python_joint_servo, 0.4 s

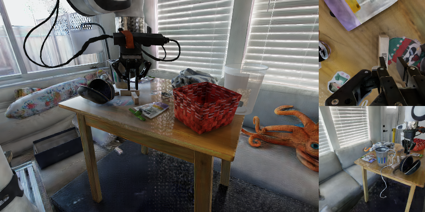R joints -2 -19 9 -141 5 122 -60, 423 61 59, -3 3 -100, -90 43 4, 24. Camera 102 -429 226, 62 68 -39, 73 -68 -2
arm.servo_j([-0.033, -0.334, 0.153, -2.468, 0.093, 2.127, -1.054])
arm.gripper.move(0.024)

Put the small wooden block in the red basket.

arm.servo_j([-0.041, -0.318, 0.172, -2.488, 0.059, 2.182, -1.014])
arm.gripper.move(0.025)
